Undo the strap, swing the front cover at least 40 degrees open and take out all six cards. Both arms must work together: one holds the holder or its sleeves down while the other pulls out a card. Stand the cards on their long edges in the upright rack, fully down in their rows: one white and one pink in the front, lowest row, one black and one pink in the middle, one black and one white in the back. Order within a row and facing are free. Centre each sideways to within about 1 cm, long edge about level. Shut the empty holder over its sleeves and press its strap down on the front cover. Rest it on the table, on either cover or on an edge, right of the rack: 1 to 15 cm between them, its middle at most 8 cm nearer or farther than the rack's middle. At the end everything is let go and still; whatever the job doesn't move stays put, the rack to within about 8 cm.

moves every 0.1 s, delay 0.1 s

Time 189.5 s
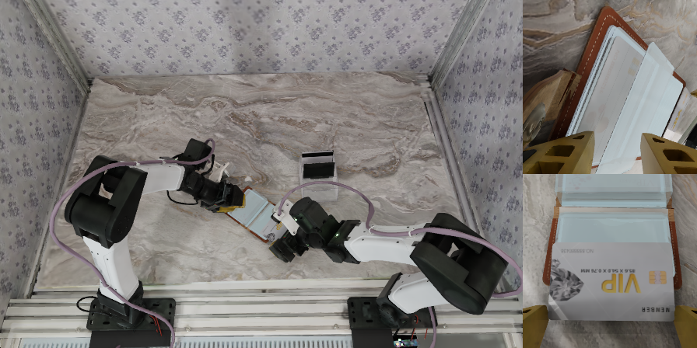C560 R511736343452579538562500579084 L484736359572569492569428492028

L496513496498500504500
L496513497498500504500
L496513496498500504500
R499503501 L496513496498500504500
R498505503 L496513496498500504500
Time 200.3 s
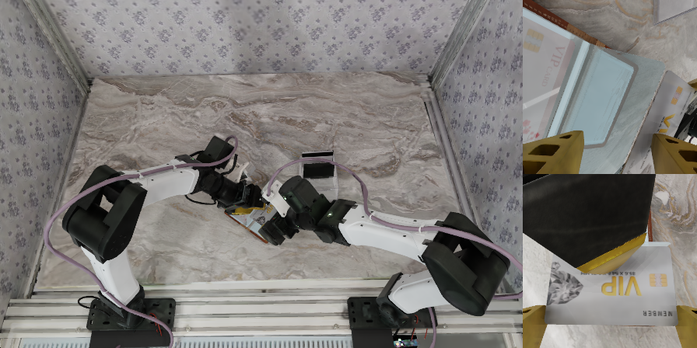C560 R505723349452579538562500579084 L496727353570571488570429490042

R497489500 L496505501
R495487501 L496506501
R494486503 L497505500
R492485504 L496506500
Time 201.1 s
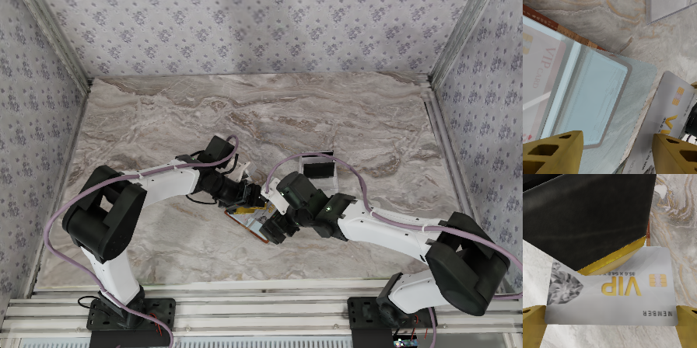C560 R506721349456582536562499579084 L497726353571570488569428489042

R489488505502499505500 L495508499498499503500
R489488505502499505500 L495507499498499503500
R489488505502499505500 L495507499499499503500
R490488505502500505500 L496507500
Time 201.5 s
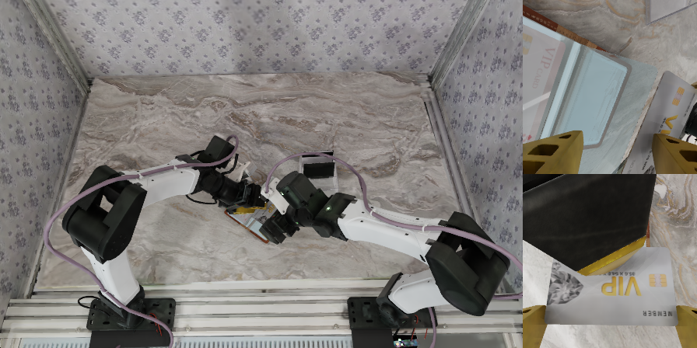C560 R506721349456582536562499579084 L497726353571570488569428489042

R490488506503500505500 L496507500
R490489506503500505500 L496506500
R491489505503500505500 L496506500
R491490505503500504500 L497506499
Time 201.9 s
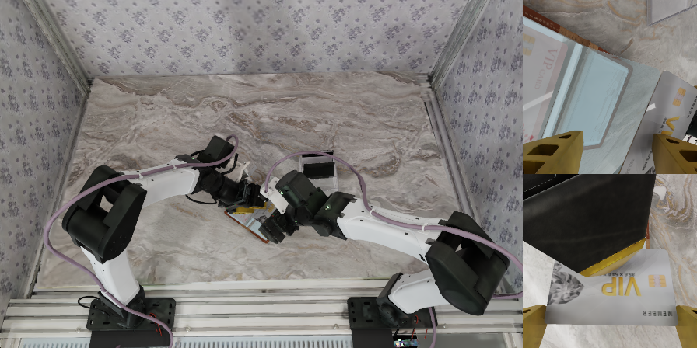C560 R505721349456582536562499578085 L496726354570570489569429490042

R492492504502500504500 L497506498
R493493503502500504500 L498506498
R494494503502499503500 L498505497
R495495502502499503500 L499505496
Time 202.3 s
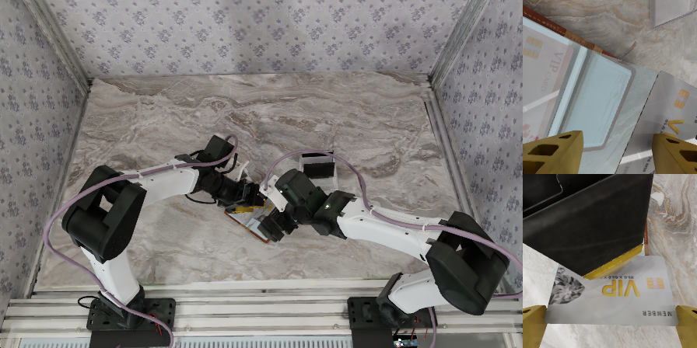C560 R505720350455581537562499578085 L496727354570571490570430490042

R496496501 L499504496
R497498500 L500503495
R498499499 L501503494497501499500
L502502493497502499500
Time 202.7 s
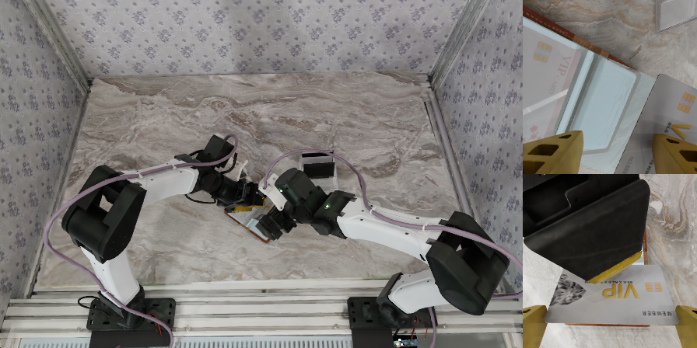C560 R503718351453580538562499578085 L495727355569572491571431490042

L502502493497502499500
L502500494497501498500
L501499495498501498500
R502502499 L501498496
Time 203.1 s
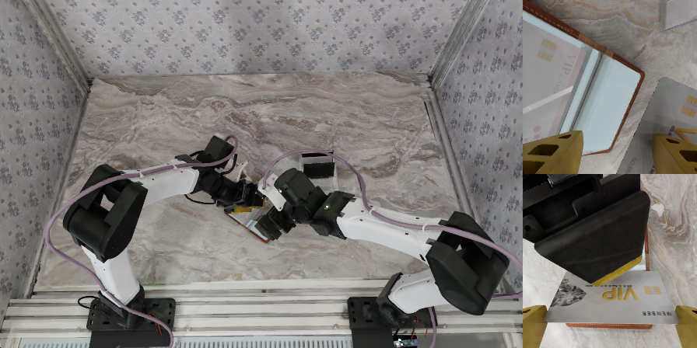C560 R503718350452579538562500579085 L495728355568573491572431491042

R503502500 L502497498
R504502500 L503496498
R504502500 L503496498
R504503500 L504496498
R511501495 L503496498499501498495
R518500489 L503496498499501498495
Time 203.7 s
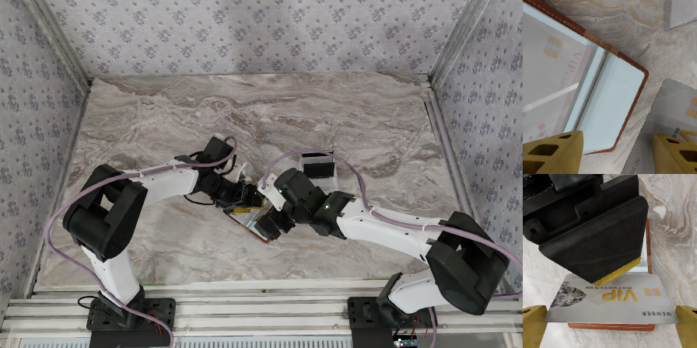C560 R502718350451579538561500579085 L494729354568573490572431491042

R527496491495507495500 L503497499500501499494
R534495495490513490500 L502498500500501499494
R540499502484519484500 L502498500500500499494
R548506505478524479500 L502497500500500499494
